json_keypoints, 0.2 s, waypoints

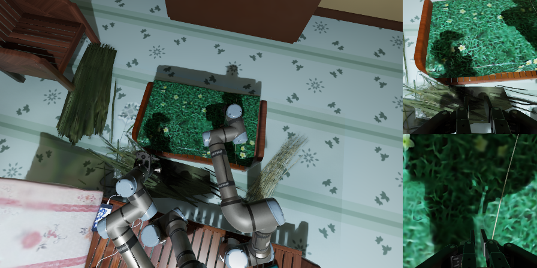R 718 -49 442, 7 -3 -100, 39 -92 6, 13. L 370 301 625, 48 1 -88, 0 -100 -1, 28. Camera 238 12 1696, 30 8 -95, 24 -97 0
{"right": {"points": [709.9, -45.6, 561.4, 711.9, -34.0, 440.8, 724.8, -64.8, 442.7]}, "left": {"points": [312.5, 300.5, 730.8, 369.8, 277.3, 625.1, 369.7, 325.6, 625.5]}}

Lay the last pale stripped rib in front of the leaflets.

{"right": {"points": [759.0, -84.5, 550.8, 755.4, -68.7, 430.8, 761.8, -100.9, 430.8]}, "left": {"points": [312.3, 300.4, 730.7, 369.8, 277.0, 625.1, 369.7, 325.9, 625.6]}}
